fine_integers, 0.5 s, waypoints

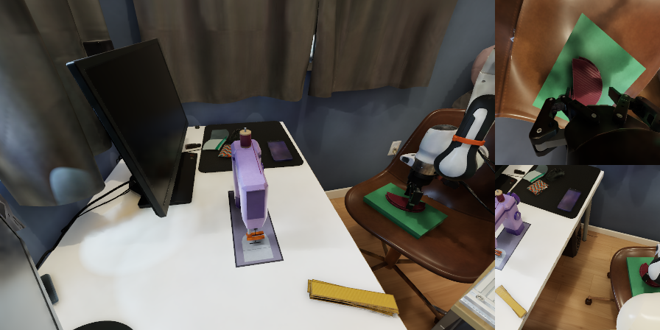R 376 -235 -202, -1 0 -100, -55 83 1, 89. Camera 98 691 460, 74 -39 -55, -48 -88 -2
37605,-23495,-20169,9062,-29989,-96,8860

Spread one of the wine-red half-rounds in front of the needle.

37890,-23571,-20588,9197,-29958,3,8860
